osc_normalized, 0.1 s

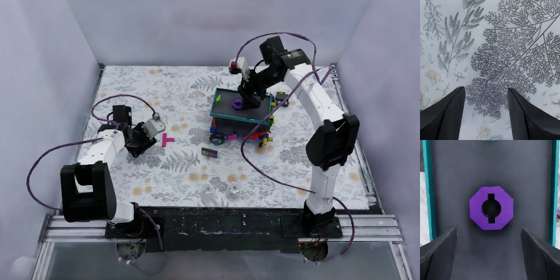R 391 -80 213, 13 65 -74, 98 -22 -2, 57. L 292 311 57, 40 -22 -89, -79 -57 -22, 37. Camera -194 36 937, 50 1 -86, 0 -100 -1

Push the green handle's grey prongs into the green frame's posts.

[-0.002, -0.001, -0.005, -0.001, 0.003, 0.002, -0.25, 0.000, 0.064, -0.005, 0.044, 0.040, -0.050, 0.19]
